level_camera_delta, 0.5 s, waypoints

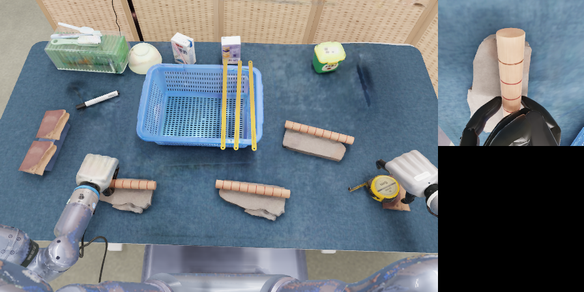R 438 754 275, -17 98 -8, -42 0 91, 89, tips -37 79 129, -49 152 135, -46 76 90, -56 72 72, -63 75 50. L -307 795 296, 31 95 -2, 7 0 100, 22, tips 21 96 109, 46 116 134, 39 78 83, 46 78 64, 56 80 46. Camera 826, -1 89 46, 100 2 0

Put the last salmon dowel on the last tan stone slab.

R499501499500500500507t500501500 L500500500500500500514t500500501i500500500
